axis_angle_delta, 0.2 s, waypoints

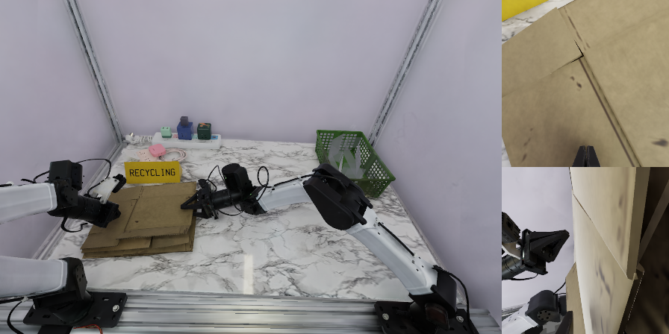R 277 209 54, -18 96 -24, 0 -24 -97, 24. L 246 410 51, 52 -20 -83, -36 -93 1, 0. Camera -207 31 640, 77 -2 -64, 1 -100 5

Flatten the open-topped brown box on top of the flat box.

right position: 0.0 0.3 0.8; rotation: 0.80 -0.55 -0.23 0.6; gripper: 2.4
left position: 0.0 -0.3 -0.1; rotation: -0.79 -0.62 -0.02 0.9; gripper: 0.1
